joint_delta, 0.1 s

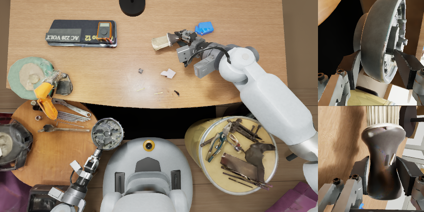R joints -21 44 -29 84 -30 4 -28, 629 -132 244, 61 48 -63, 55 31 77, 37. L joints 119 -49 -12 -101 -108 -11 27, 167 211 104, 81 -35 -47, 43 -18 88, 47. Camera 306 -21 871, 7 -5 -100, -1 -100 5

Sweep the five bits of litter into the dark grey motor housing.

R538525462477413576523463 L456534521499529545473456
